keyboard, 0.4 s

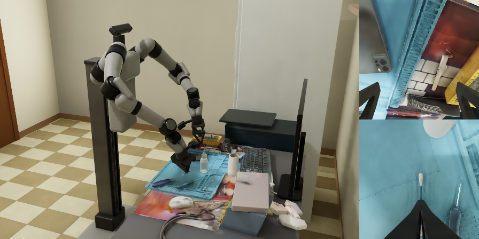R 34 801 1501, 22 94 25, 76 0 -65, 1. L 112 764 1797, 18 98 0, 3 0 100, 89. Camera 843, 0 34 94, 100 0 0

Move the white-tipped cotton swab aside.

R> a8 s17 e6 x1 L> a10 f4 s22 q1 l1
